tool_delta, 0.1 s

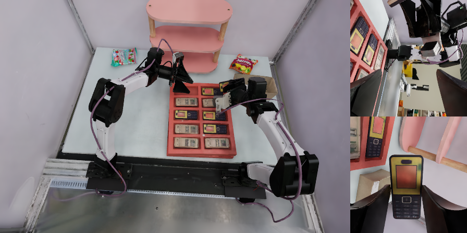R 265 738 551, -44 53 72, -25 -85 47, 49. L 72 722 546, 97 10 -20, 8 -99 -12, 85. Camera 946, 1 88 47, 100 -2 0

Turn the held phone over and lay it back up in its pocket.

R540529481466516493457 L518519522492495495501
